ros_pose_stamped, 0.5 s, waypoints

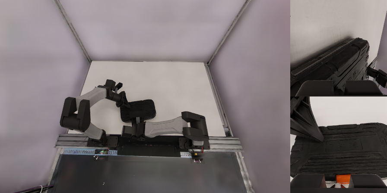R 122 77 44, 76 16 -63, 14 -99 -7, 10. L 219 135 75, 2 -75 -66, 3 -66 75, 0. Camera -123 14 843, 49 1 -87, 2 -100 0
right_pose: {position: {x: 0.1216, y: 0.0771, z: 0.0442}, orientation: {x: -0.900, y: -0.049, z: -0.428, w: 0.063}}
right_gripper: {position: 0.0098}
left_pose: {position: {x: 0.2193, y: 0.1354, z: 0.0754}, orientation: {x: 0.911, y: 0.018, z: 0.005, w: 0.411}}
left_gripper: {position: 0.0000}

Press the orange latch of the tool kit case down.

right_pose: {position: {x: 0.0900, y: 0.0529, z: 0.0497}, orientation: {x: -0.906, y: -0.085, z: -0.414, w: 0.028}}
right_gripper: {position: 0.0104}
left_pose: {position: {x: 0.2100, y: 0.1443, z: 0.0484}, orientation: {x: 0.927, y: 0.017, z: -0.006, w: 0.374}}
left_gripper: {position: 0.0020}
